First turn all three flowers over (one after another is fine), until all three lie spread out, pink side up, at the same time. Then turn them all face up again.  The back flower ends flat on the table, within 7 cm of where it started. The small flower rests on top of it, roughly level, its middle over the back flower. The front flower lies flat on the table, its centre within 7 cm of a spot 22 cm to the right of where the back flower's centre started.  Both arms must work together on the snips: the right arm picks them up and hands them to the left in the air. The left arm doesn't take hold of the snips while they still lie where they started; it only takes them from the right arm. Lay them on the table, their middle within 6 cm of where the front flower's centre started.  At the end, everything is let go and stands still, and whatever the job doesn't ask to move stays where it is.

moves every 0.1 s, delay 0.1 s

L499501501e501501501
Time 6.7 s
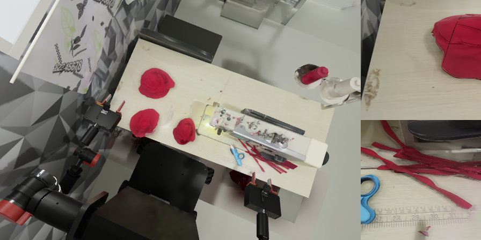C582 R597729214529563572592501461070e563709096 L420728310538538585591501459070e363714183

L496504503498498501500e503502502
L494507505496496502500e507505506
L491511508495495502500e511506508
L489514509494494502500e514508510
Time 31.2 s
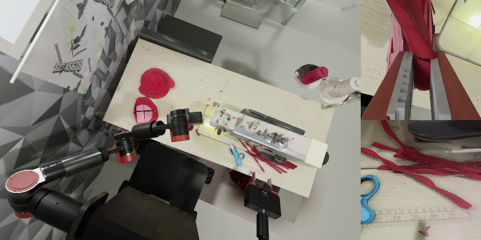C582 R597729214529563572592501461070e563709096 L509722279515599502599485504008e442685258

L480498514500516506493
L480498513500516505493
L480498512501516504493
L480498512501516503493
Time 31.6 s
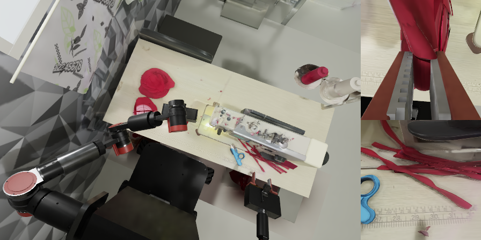C582 R597729214529563572592501461070e563709096 L500722285506600499597494478008e438681266

L480498512501517503493
L480498512501517503493
L479499512501517503493
L479499512502517503493
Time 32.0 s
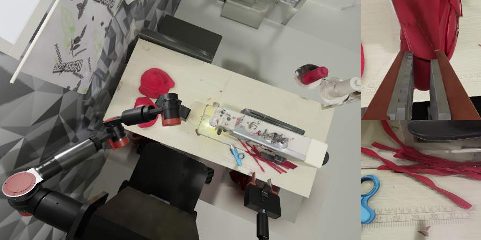C582 R597729214529563572592501461070e563709096 L491721290501600500588499453008e433681271

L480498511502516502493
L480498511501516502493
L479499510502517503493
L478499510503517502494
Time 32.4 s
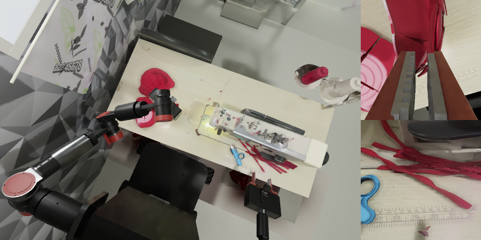C582 R597729214529563572592501461070e563709096 L483720294498600502572503431003e426681276

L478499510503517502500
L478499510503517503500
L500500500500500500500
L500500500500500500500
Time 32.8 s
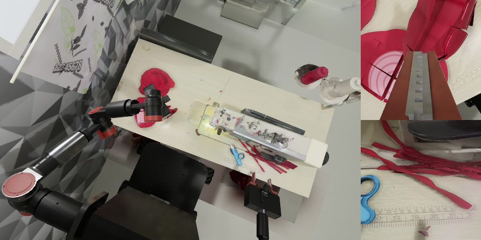C582 R597729214529563572592501461070e563709096 L475720298496600507556508417000e419681280

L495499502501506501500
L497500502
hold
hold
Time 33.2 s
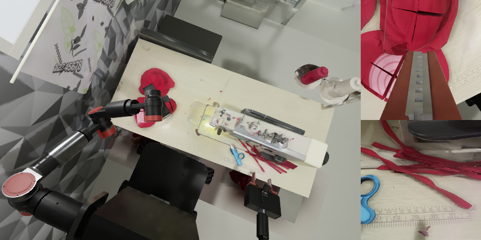C582 R597729214529563572592501461070e563709096 L474720298496600507553509416000e419681280

hold
hold
hold
hold
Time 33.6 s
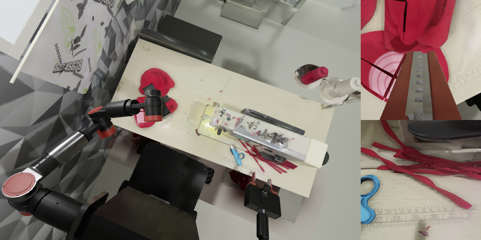C582 R597729214529563572592501461070e563709096 L474720298496600507553509416000e419681280

L502510508499493499523
L504520517497487498523
L503513510498492498517
L503511509499493499528
L503515512498490499523
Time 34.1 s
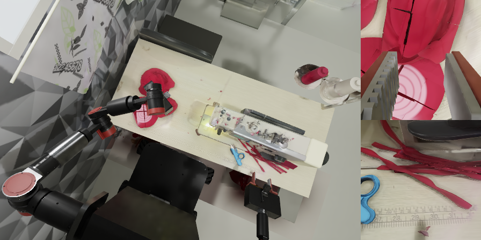C582 R597729214529563572592501461070e563709096 L476725302497600504564505423028e418682280

L503513511498491498514
L502507506499495499500
L501506505500496500523
L502508506499495499523
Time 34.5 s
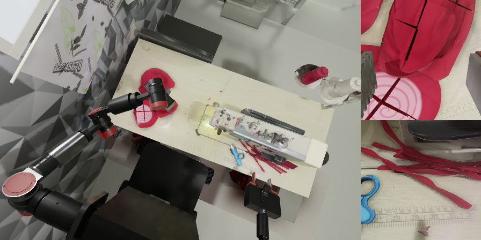C582 R597729214529563572592501461070e563709096 L477730306498600502572502431051e418682280

L502507506499495499514
L501505505500496499500
L501504503500497500500
L501504503499498500500
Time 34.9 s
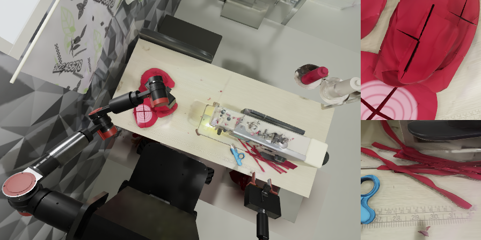C582 R597729214529563572592501461070e563709096 L477733309500600501576501436070e418682280

L501503503499498499500
L501503503500498499500
L501504503500498500500
L500503502
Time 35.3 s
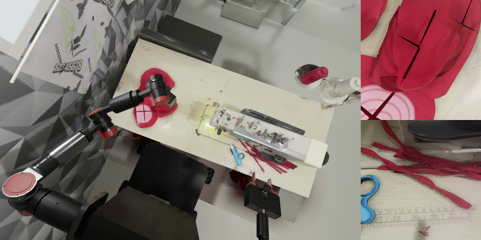C582 R597729214529563572592501461070e563709096 L478734310500600500578500438070e419682280

hold
hold
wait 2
L499514495500499500500
L498526491
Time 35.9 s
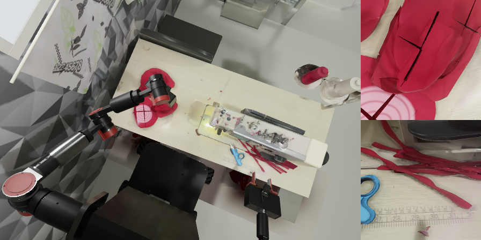C582 R597729214529563572592501461070e563709096 L478736310500600500579500439070e419683279

L497526490
L498515494
L499512497
L499514498
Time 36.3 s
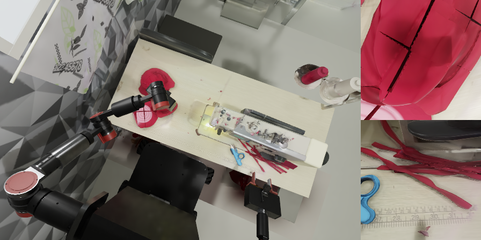C582 R597729214529563572592501461070e563709096 L478744307501600500580499439070e417688276

L499513498
L499511499
L500509499
L500507499
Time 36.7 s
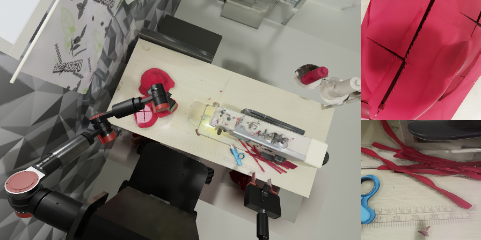C582 R597729214529563572592501461070e563709096 L478749306501600500580499440070e416690275

L499506499
L499505499
L500505499
L500505500
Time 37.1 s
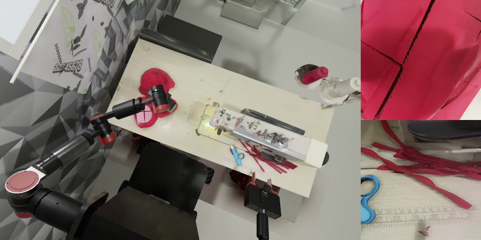C582 R597729214529563572592501461070e563709096 L477752306501600500580499440070e416691275

L499504500
L500502499
L500501499499500500495
L500500500499500500495
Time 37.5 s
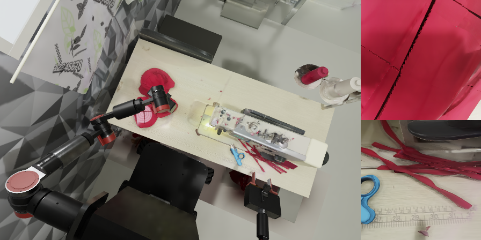C582 R597729214529563572592501461070e563709096 L477753306501600500580500440069e415692274

L500500500500500500493
L500500500500500500493
L500500500500500500493
L500500500500500500493
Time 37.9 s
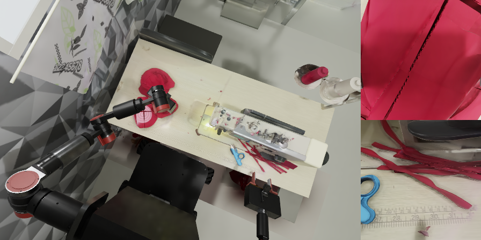C582 R597729214529563572592501461070e563709096 L477753306500600500580500440061e415692275

L500500500500500500493
L500500500500500500493
L500500500500500500493
L500500500500500500493
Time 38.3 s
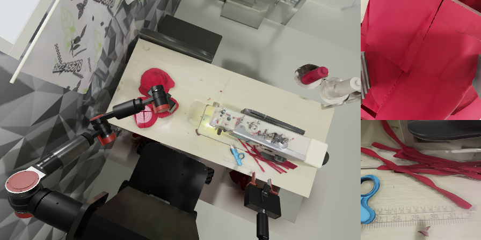C582 R597729214529563572592501461070e563709096 L477753306500600500580500440053e416691275

L500501500500500500493
L500500500500500500493
L500500500500500500493
L500501500500500500493
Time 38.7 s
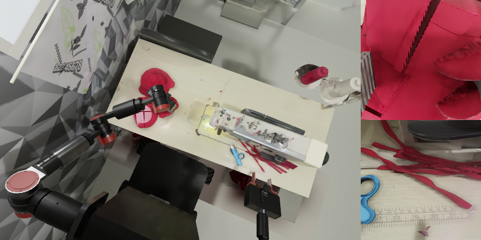C582 R597729214529563572592501461070e563709096 L477753306501600500580499440048e416691275

L500501500500500500493
L500500500500500500495
L500500500500500500493
L500501500500500500506
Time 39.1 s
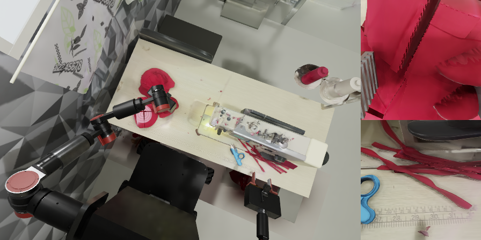C582 R597729214529563572592501461070e563709096 L477752306501600500580500440045e416691275

hold
hold
hold
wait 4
L500496499
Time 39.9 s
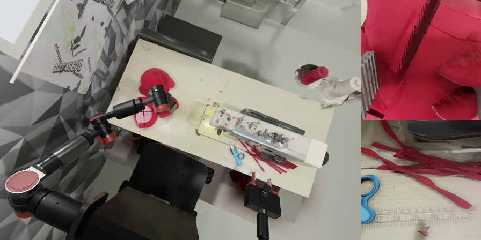C582 R597729214529563572592501461070e563709096 L478752306501600500580499440044e416691275

L500492498
L503491493
L506491489500500500506
L503495493
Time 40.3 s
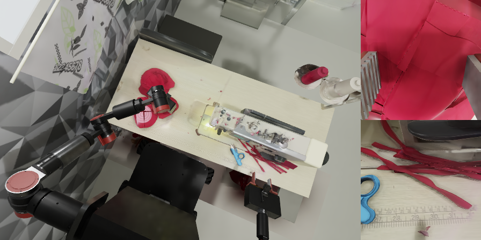C582 R597729214529563572592501461070e563709096 L478750304500600500580500440042e416691275

L501499498
L500500500500500500506
hold
hold
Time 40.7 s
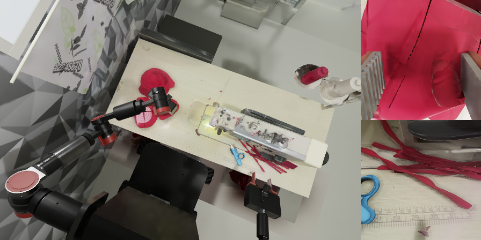C582 R597729214529563572592501461070e563709096 L478749303500600500580500440038e417691274

L500500500500500500506
hold
hold
L500500500500500500506
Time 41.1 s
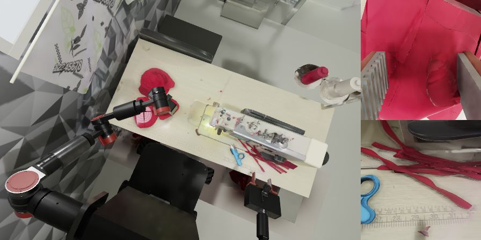C582 R597729214529563572592501461070e563709096 L478749303500600500580500440035e417691274

hold
hold
L500500500500500500506
hold
